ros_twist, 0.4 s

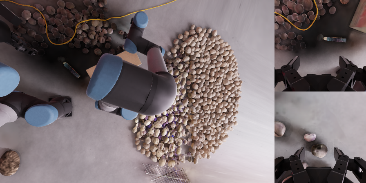R 489 -271 31, 0 0 -100, -26 -97 0, 62. L 324 226 309, 0 -1 -100, -66 -75 1, 85. Camera 153 -123 854, -5 -23 -97, 0 -97 23

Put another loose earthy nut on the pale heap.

right_twist: {linear: {x: 0.000, y: 0.000, z: -0.007}, angular: {x: 0.00, y: 0.01, z: 0.00}}
right_gripper: {position: 0.020}
left_twist: {linear: {x: 0.000, y: 0.000, z: 0.000}, angular: {x: 0.00, y: 0.00, z: 0.00}}
left_gripper: {position: 0.085}
